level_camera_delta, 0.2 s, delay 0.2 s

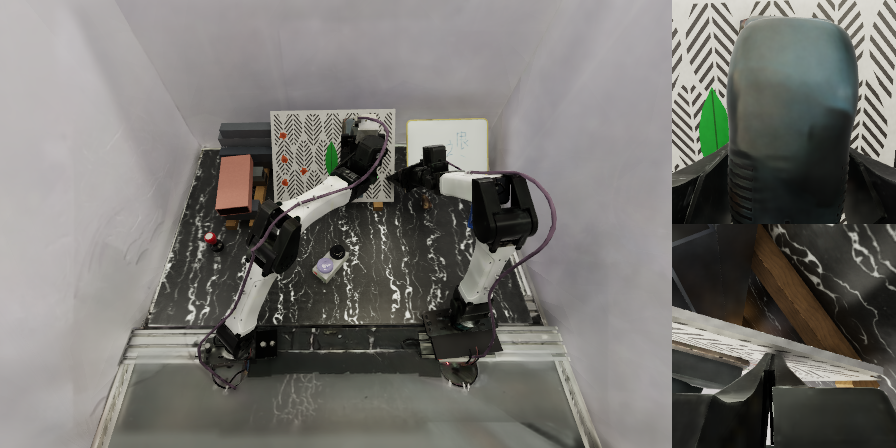R 177 768 653, -39 64 66, 26 77 -59, 0. L 60 651 668, -3 22 97, 100 2 3, 69. Camera 852, -2 86 52, 100 2 0

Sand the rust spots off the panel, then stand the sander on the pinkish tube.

R502503513503503498500 L497527519495501502460
